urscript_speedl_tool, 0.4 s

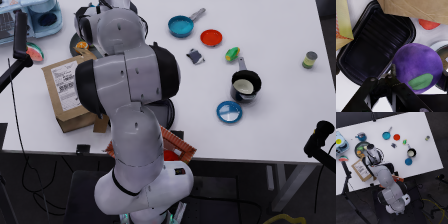R -161 1120 863, -1 99 -16, -53 13 84, 60. Camera 1293, 0 86 52, 100 0 0

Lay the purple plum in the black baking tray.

speedl(in_tool([0.007, -0.135, 0.144, -0.10, -0.04, -0.29]), a=5)
rq_move(197)
